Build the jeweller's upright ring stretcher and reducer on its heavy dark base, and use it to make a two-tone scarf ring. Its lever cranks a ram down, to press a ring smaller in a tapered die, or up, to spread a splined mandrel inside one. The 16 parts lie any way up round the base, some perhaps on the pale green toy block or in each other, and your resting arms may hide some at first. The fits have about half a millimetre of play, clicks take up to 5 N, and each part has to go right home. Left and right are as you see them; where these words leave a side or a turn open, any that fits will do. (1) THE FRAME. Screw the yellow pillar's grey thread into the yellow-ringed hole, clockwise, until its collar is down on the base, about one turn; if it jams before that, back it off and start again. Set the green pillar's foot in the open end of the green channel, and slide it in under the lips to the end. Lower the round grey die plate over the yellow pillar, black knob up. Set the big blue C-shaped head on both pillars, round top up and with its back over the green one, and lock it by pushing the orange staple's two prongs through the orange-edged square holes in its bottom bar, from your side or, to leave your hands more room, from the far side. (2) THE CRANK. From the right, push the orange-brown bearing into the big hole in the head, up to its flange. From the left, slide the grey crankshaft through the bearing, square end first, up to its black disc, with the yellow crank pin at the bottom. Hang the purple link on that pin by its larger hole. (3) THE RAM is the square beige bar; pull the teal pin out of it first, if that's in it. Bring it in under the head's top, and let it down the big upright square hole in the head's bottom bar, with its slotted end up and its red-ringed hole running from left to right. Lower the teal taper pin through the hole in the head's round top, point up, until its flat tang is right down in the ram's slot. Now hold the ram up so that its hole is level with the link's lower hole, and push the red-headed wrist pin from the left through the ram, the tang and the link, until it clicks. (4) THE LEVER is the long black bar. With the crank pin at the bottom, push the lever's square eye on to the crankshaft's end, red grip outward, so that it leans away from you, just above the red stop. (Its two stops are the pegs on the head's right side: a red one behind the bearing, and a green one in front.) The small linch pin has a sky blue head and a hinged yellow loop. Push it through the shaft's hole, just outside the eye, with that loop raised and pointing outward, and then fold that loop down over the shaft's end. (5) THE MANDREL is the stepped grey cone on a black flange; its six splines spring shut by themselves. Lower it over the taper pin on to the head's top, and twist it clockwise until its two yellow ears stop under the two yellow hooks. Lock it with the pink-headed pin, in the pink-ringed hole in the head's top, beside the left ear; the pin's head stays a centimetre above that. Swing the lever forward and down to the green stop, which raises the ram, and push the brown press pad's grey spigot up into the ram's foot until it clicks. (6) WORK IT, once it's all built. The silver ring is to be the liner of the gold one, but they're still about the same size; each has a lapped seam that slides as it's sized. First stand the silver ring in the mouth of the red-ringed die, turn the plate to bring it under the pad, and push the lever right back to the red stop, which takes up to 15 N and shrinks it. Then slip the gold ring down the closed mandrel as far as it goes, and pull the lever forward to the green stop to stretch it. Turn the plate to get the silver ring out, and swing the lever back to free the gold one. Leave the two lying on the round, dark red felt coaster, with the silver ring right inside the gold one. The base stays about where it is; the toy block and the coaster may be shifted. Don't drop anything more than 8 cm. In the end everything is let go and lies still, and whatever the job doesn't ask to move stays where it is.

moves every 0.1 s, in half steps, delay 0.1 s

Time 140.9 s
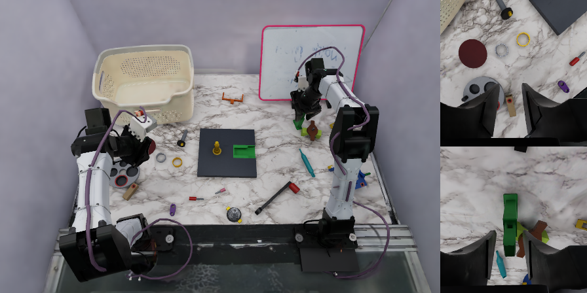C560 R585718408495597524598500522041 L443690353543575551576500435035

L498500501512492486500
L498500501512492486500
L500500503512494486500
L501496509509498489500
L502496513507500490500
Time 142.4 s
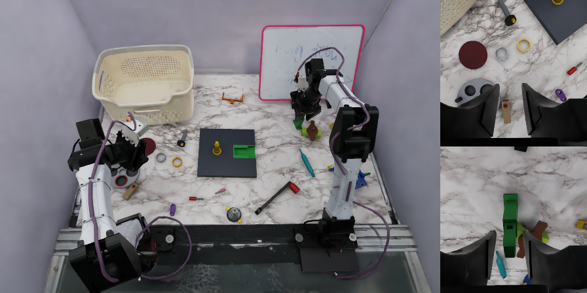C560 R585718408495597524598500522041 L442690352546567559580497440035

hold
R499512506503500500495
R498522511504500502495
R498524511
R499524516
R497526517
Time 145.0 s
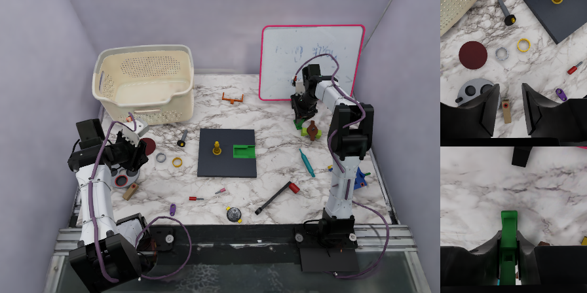C560 R585727412495596526598499522018 L442690352546567558580498439035

R500500500498500501483
R500500500498500501482
hold
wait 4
R497478500
R497456500
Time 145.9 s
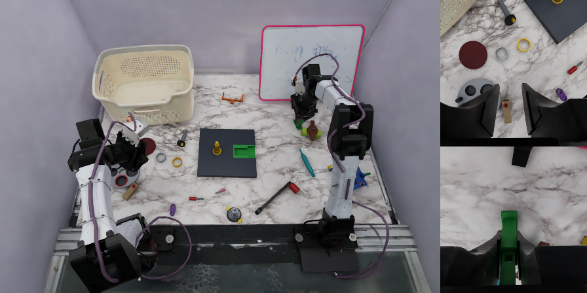C560 R585727412495597526598500522018 L442690352546567558580498439035

R497456500
R498460501
R500470500
R500476500
R500476503506500501490
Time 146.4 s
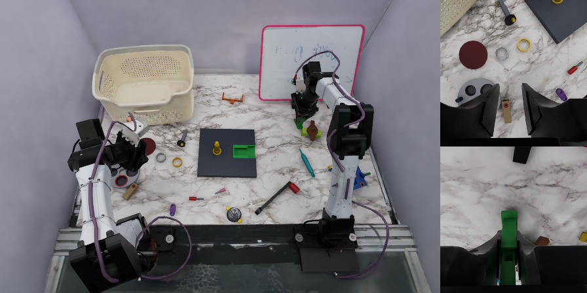C560 R585724411495597523598500522018 L442690352546567558580498439035

R499476506507500500490
R499476506507500500490
R500476507507500500490
R500476507507500500490
R500478507507500500490
R502478506507500500490
R501484504
R500494503
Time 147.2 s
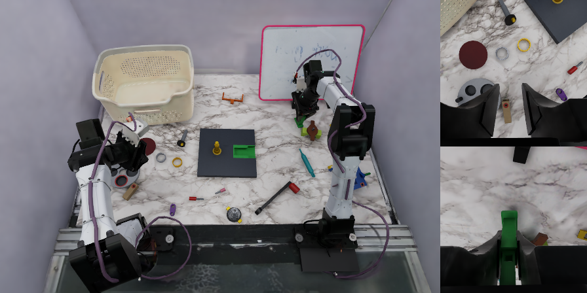C560 R585721411494596526598500522018 L442690352546567558580498439035

R500506500
R502512499
R502512499
R500512497
R499512496
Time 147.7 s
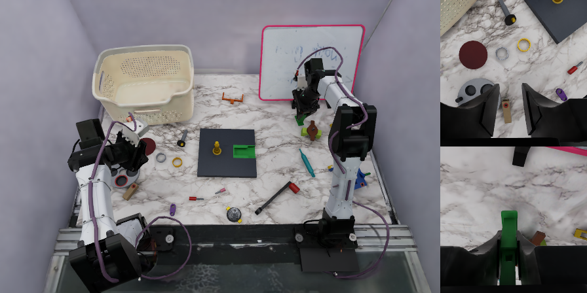C560 R585720412494596528598500522018 L442690352546567558580498439035

R501512494
R501512494
R501510494
R500508497
R500506497
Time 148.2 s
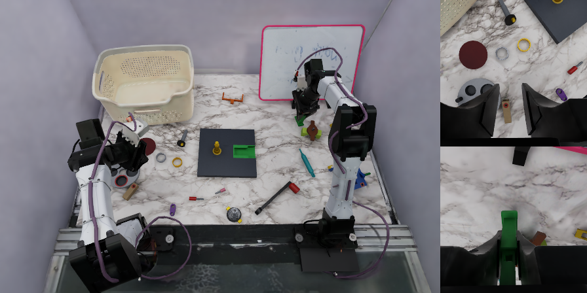C560 R585721412494596527598500522018 L442690352546567558580498439035

R502506499
R502506499
R485494506506504495490
R468482513514508492490
R442468515525512490490
R421446517535516490490
R426430521539518492490
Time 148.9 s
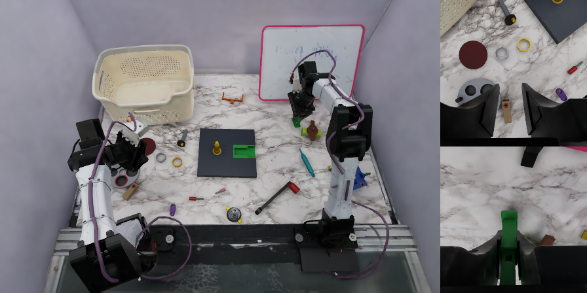C560 R578723411498596529598495521018 L442690352546567558580498439035

R431432510535522497490
R439448494528524502490
R441472469518524504490
R455482471512520503490
R454486467506518505490
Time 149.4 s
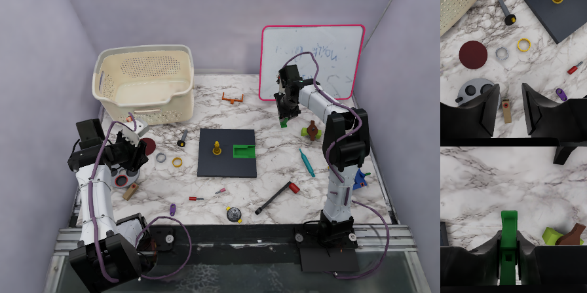C560 R565719405501592538599493514018 L442690352546567558580498439035

R458488462505518506490
R457494447500518507490
R465492454502514506490
R465490458501514504490
R471492459499514506490
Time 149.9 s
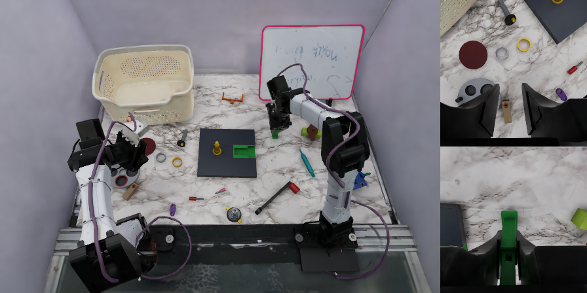C560 R557722395501594534599496509018 L442690352546567558580498439035

R471496449496514505490
R470500441494512505490
R472500437494512505490
R473500435494514505490
R479500436492514503490
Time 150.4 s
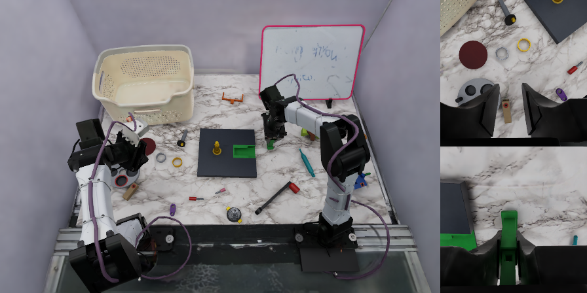C560 R552726384501596527600497505018 L442690352546567558580498439035

R479496444495512503490
R481496452495512503490
R487494465497510502490
R482494478497508502490
R478494486498506501490
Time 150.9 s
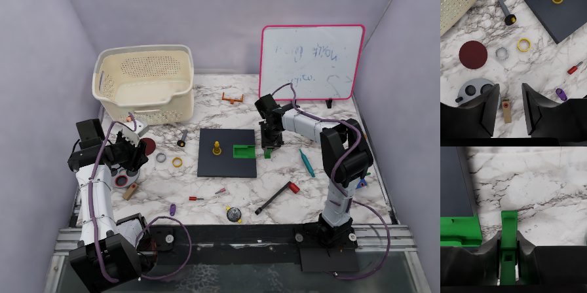C560 R550727377501597525600498501018 L442690352546567558580498439035

R475494489
R480494490
R482494496
R482494498
R477494499
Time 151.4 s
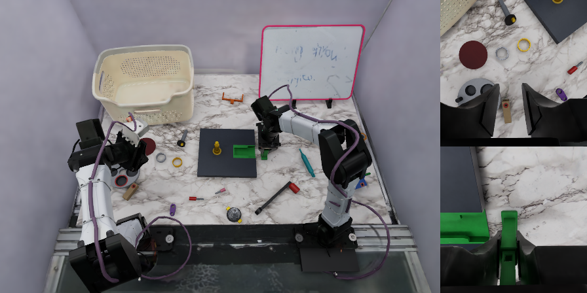C560 R547727376501597525600499500018 L442690352546567558580498439035

R473494500
R478494504
R486494505
R492494506
R494494505
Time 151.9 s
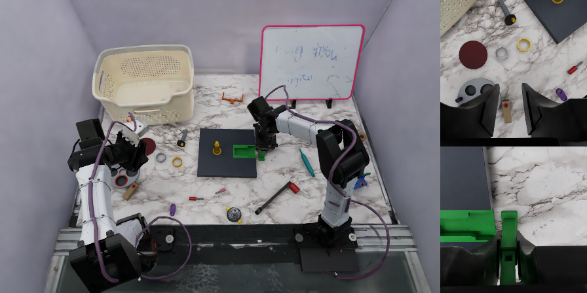C560 R544727375500597525600500500018 L442690352546567558580498439035

R495494506
R495494506
R495494506
R497496502
hold
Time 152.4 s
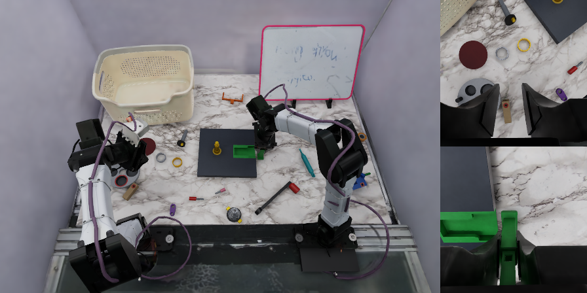C560 R543726376500597524600500499018 L442690352546567558580498439035

hold
hold
hold
hold
hold
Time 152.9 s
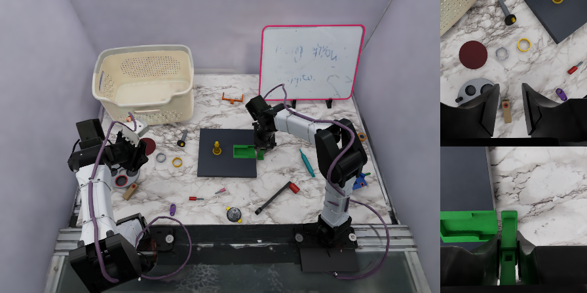C560 R543726375502597524600499499018 L442690352546567558580498439035

hold
R502498506
R503496508
R503496508
R505498504
R507500503
R506500501
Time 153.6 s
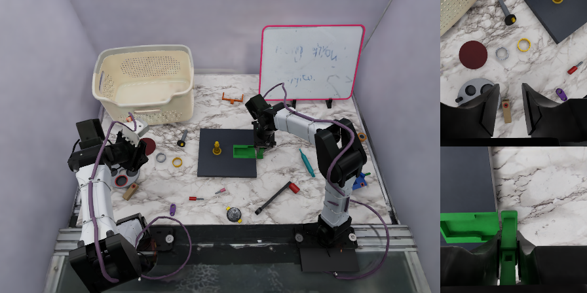C560 R543725376501597525600499499018 L442690352546567558580498439035

R506502501
R504500499
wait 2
R503500500
R504498502
R496498501
R487498499
R479498498
R477500499
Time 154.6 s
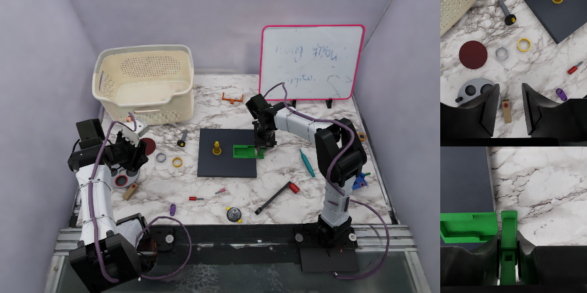C560 R543725377502597525600499499018 L442690352546567558580498439035

R476502497
R474502494
R472502495
R472500495
R479500495
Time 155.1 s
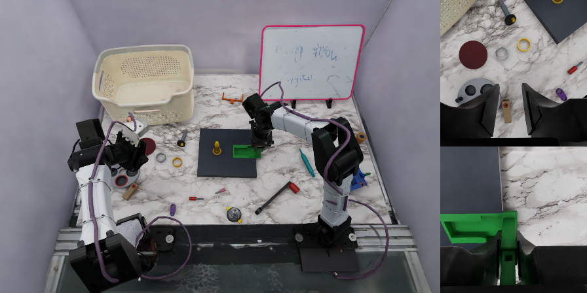C560 R540725377501597524600499500018 L442690352546567558580498439035

R485500496
R489500498
R490500497
R490500497
R490500497
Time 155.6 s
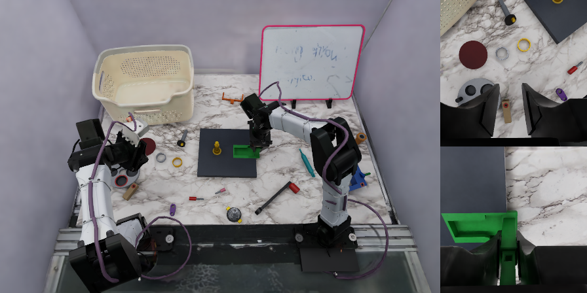C560 R539725377501597524600499500018 L442690352546567558580498439035

R492500499
R494500499
hold
hold
hold
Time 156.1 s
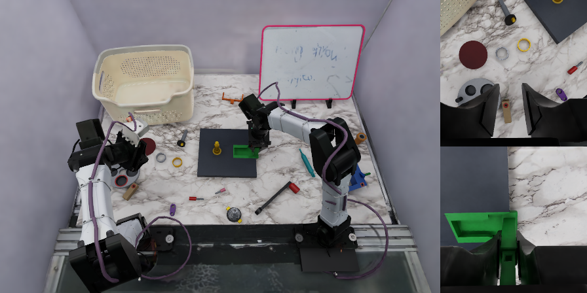C560 R538725377501597525600499499018 L442690352546567558580498440035

R493502500
R487502499
R487502499
R487502499
R487502499
R488502501
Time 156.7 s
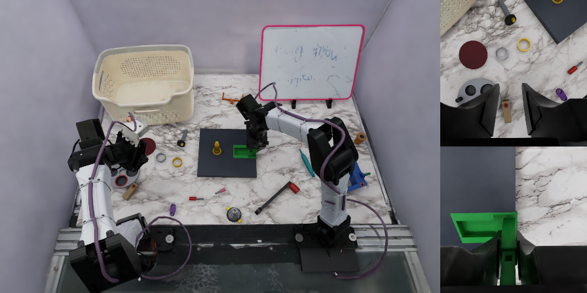C560 R536725377502597525600499499018 L442690352546567558580498440035

R492502499
R496502498
hold
hold
R500502500500498500516
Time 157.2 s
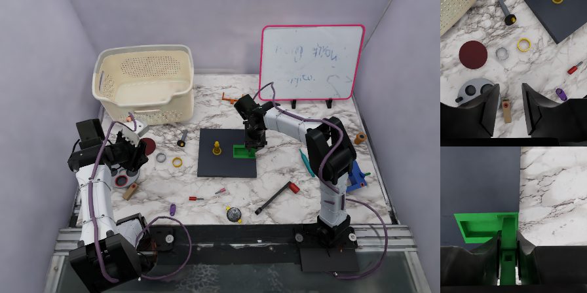C560 R535725377502597525600499499018 L442690352546567558580498440035

R500502500500498500516
R500502500500498500516
hold
hold
hold
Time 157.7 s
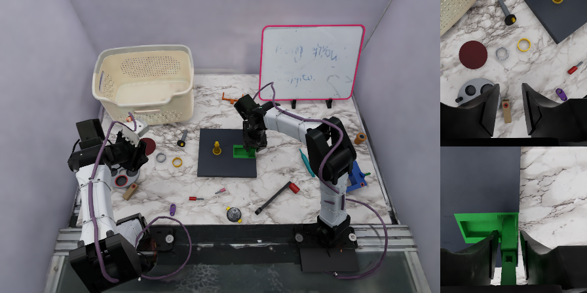C560 R535725377502597525600499499033 L442690352546567558580498440035

hold
R500502500499500513500
R503502500500500524500
R492502499500500524500
R481502494498500518500
R468502493497498510500
R463502497499500506500
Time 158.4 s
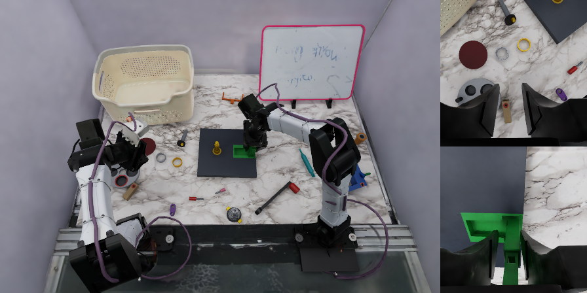C560 R533725377494596526600507499033 L442690352546567558580498440035

R456502497
R454502498
R456502497498502504500
R459502498496504505500
R462502498497504502500
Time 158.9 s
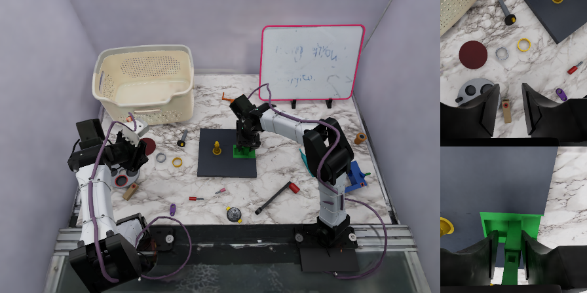C560 R525725377492596527600508501034 L442690352546567558580498440035

R466502497497504502500
R469502495497504502500
R481502494497504502500
R484502494496506501500
R482502496496506501500
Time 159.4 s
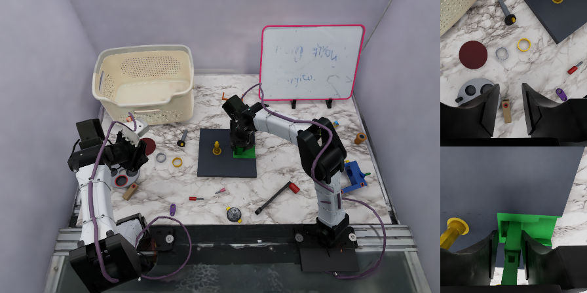C560 R521725377491596527600509501034 L442690352546567558580498440035

R479502495496504501500
R478502496
R487502495
R492502496
R492502496
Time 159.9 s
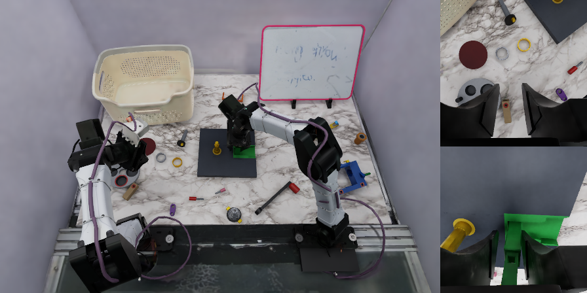C560 R518725378492596526600508501034 L442690352546567558580498440035

R492502496
R492502496
R492502496
R492502496
R492502496
R493502497
R493502497
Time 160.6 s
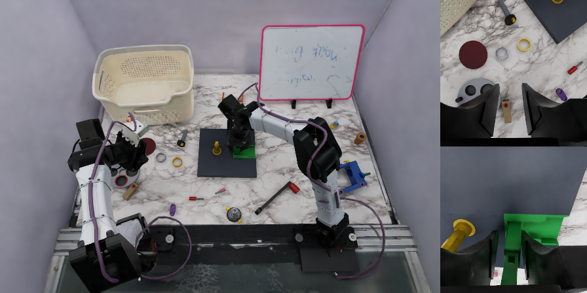C560 R518725378493596526600507499034 L442690352546567558580498440035

R495502496
R495502496
R495502496
R495502496
R495502496
R495502496
R495502496
R495502496
R506502498 L496502501493492497520
R518504497498500504500 L493506500488486494520
R517494493 L486510500479474491515
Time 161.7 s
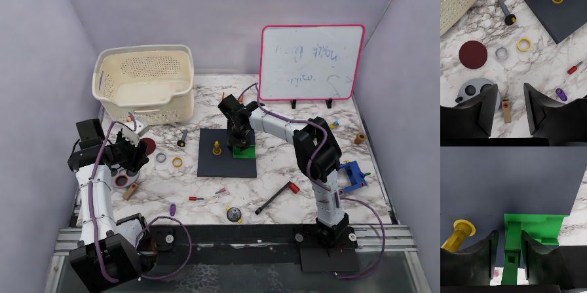C560 R518725378493596526600508499034 L442691352546567558580497441054

R515482487 L480512500473466487500
R517472486 L476510500468460486500
R518462484 L476506500468456486500
R520452480 L474500501468454486500
R521440478 L475496503471452487500
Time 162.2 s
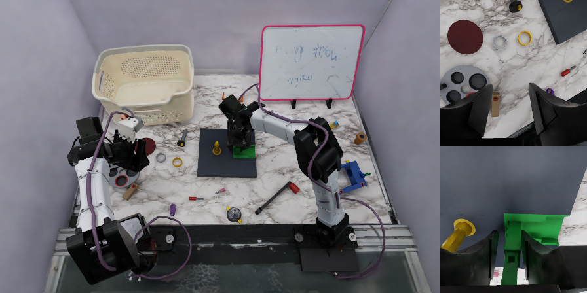C560 R518725377492596526600509499034 L439695352540574553589480460055

R522430479 L474498501471452487500
R524424483 L474500501471452487500
R523424491 L474498501469452488500
R523426501508500497500 L474498504470450489500
R523426508509500499500 L475498503470450489500
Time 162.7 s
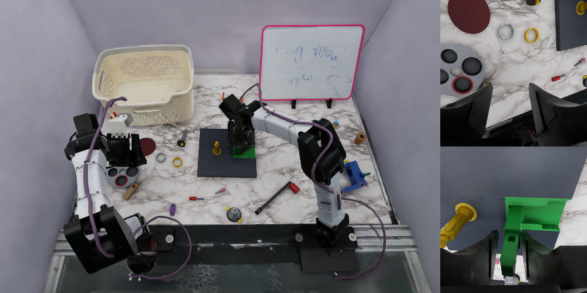C560 R518721373490597521599510499034 L435697352533581548594467490055

R524426513510500497500 L474498501471450491500
R522424514510500497500 L472500503471448491500
R523422515512500499500 L474498504473448493500
R523422515512500499500 L472500505473448493500
R523424515512502499500 L472498505473448493500
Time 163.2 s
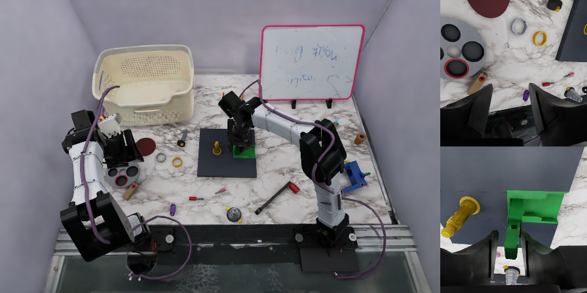C560 R518717372491598520600510499034 L431700352526587542590462522055

R530420518512500499500 L469500505474446494500
R537416520513500501500 L471500504474446494500
R541414520513498501500 L471500504475446496500
R547412521513498501500 L472500505475446496500
R550414518512496499500 L470500507473446497500
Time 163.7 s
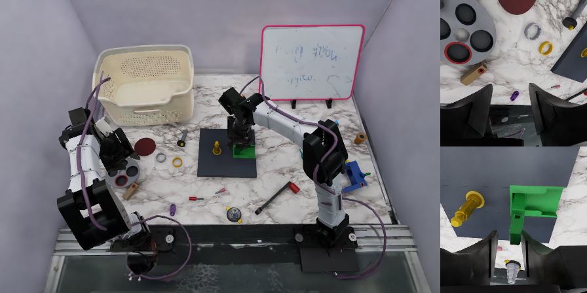C560 R517711372488597521599512500034 L427702352519592534577464553055

R557420518510496497500 L469502505473446497500
R560424516509496496500 L466502504474444499500
R562424515509496496500 L465504503474444501500
R583420512510492500500 L468502503477450502500
R604414511511486502500 L471500504480454502500
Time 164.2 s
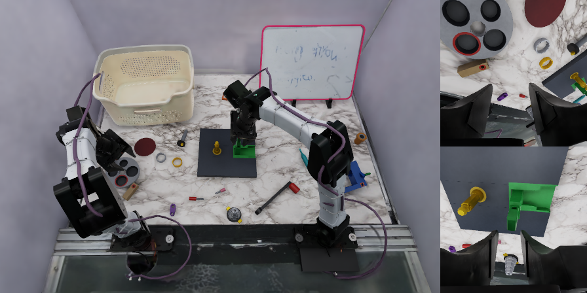C560 R520705373486597521599514502034 L422705353513596525557472578055

R623412510511482505500 L472500503482458503500
R607434502509484499500 L478496501486468505500
R606452490509480499500 L477496502486470505500
R608464482506476498500 L477498502486470505500
R620464478508472501500 L472500503484466504500
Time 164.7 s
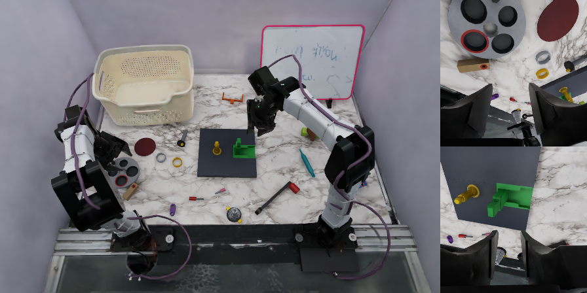C560 R534696374478595522597520510034 L419706354509598519541479589055

R602458491511480502500 L478498501486472505500
R601456487517478503500 L476498500486470505500
R597460477520474503500 L476498500486470505500
R607466467520470503500 L473500500484466504500
R591468479518478502500 L477500499486472505500
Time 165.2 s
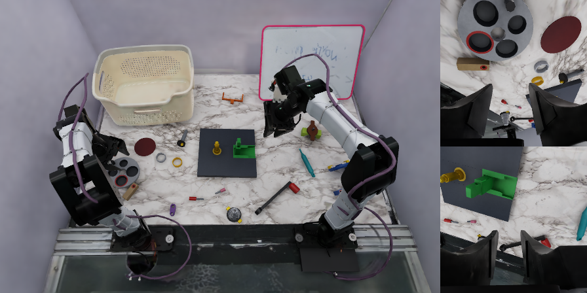C560 R549691372469592524594526521034 L417708354506599514526485595055

R591466479526476501500 L476500497485470506500
R589472470528472502500 L473500497485466506500
R594478462528470502500 L472502498483466507500
R601474459537470503500 L466506497481460508500
R596474458544466503500 L463506497480456510500
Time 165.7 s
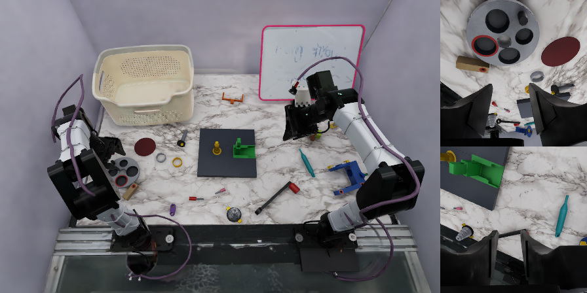C560 R564687367461587531590528534034 L414710355504600508509492599055

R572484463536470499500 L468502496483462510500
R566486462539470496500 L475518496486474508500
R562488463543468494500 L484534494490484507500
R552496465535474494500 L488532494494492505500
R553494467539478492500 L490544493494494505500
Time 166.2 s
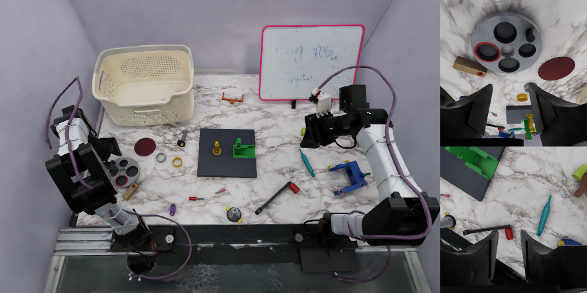C560 R576686360454578542584522550034 L411714355501600503495497600055

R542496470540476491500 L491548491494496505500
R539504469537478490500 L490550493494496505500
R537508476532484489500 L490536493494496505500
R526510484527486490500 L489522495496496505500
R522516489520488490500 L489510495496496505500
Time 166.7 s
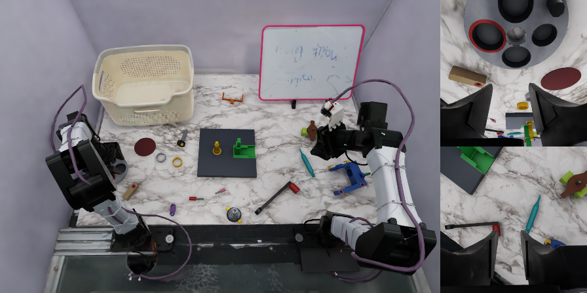C560 R580686356451570551578510561034 L410720355501600503495497600055

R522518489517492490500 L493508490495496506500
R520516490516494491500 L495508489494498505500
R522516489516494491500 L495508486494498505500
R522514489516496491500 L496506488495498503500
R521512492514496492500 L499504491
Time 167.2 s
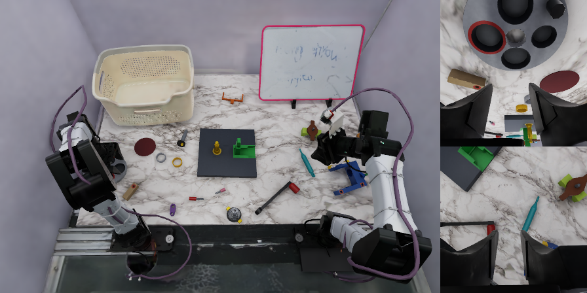C560 R581690355450568553576506565034 L410721355500600502494498600055

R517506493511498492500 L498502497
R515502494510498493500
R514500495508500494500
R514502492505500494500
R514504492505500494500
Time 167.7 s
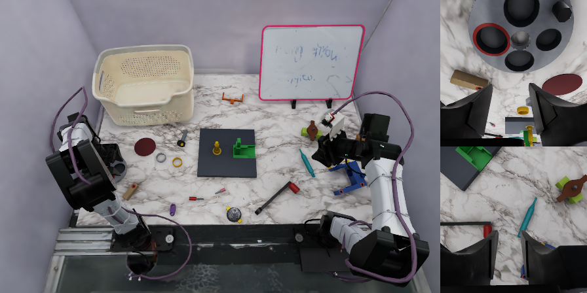C560 R582690355450567555575503566034 L409721354499600501493499600055

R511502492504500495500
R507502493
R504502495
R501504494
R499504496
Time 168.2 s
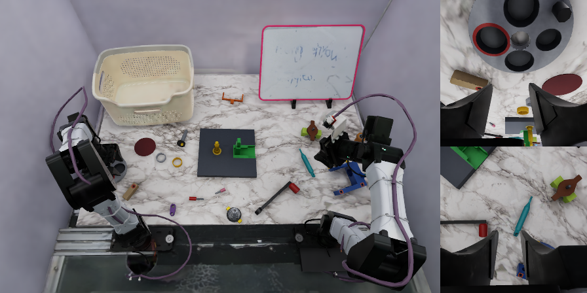C560 R584690354451566557575498566034 L409721354499600501493499600055

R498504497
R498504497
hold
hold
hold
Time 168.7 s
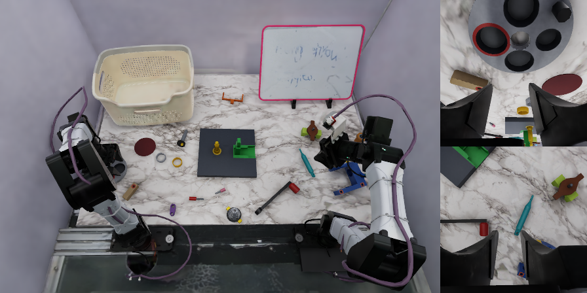C560 R584691354451567556575499566034 L409721354499600501493499600055

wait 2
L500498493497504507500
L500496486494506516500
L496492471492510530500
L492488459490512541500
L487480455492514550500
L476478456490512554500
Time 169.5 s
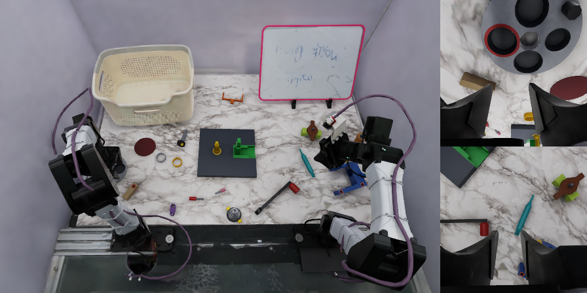C560 R584691354451567556575500566034 L409720349485599498498502600055

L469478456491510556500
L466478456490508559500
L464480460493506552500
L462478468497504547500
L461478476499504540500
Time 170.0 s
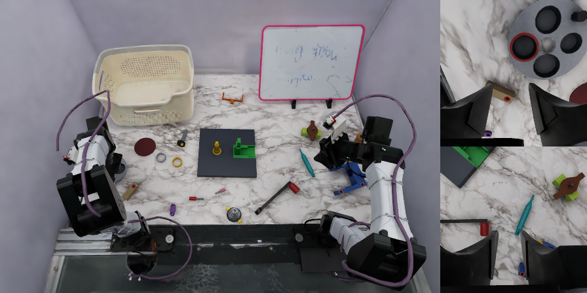C560 R584691354451567556575500566034 L407717342459591496504506600055

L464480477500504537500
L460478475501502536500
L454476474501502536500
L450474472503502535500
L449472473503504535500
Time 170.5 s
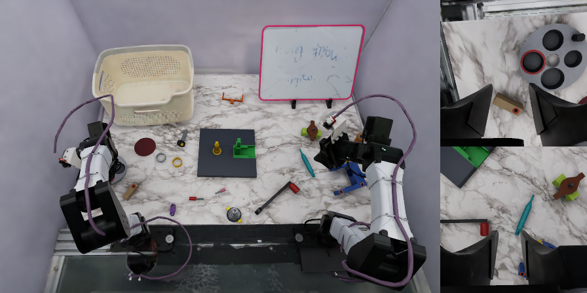C560 R584691354451567556575500566034 L401713338444583498503504600055

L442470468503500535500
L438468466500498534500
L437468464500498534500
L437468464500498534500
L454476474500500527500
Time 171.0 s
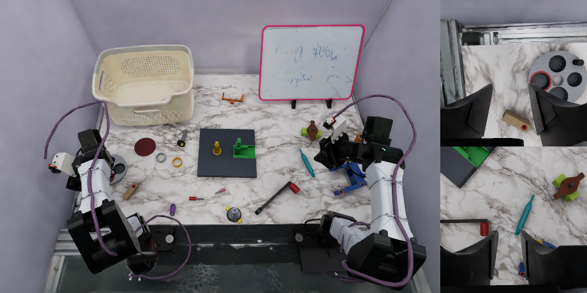C560 R584691354451567556575500566034 L392709331432573500499500600055

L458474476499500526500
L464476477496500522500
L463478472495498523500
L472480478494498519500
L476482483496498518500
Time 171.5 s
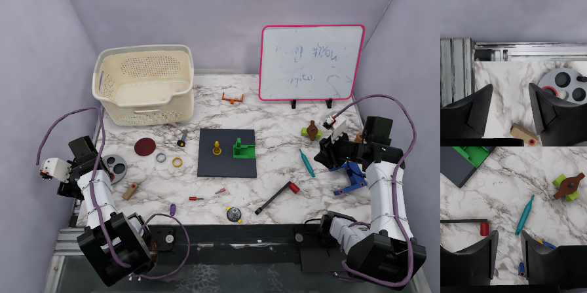C560 R584691354451567556575500566034 L387706327425566500498498600055

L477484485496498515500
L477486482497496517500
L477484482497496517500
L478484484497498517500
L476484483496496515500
